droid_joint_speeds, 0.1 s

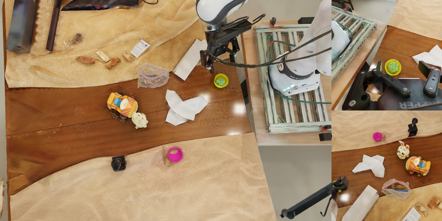R joints -13 -3 -10 -152 30 111 21, 290 8 123, -28 65 -71, 90 43 4, 89. Camera 525 344 974, -1 -21 -98, -100 5 0

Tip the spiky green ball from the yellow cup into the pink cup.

[-0.05, 0.19, -0.04, 0.00, 0.12, 0.05, -0.06, 0.00]
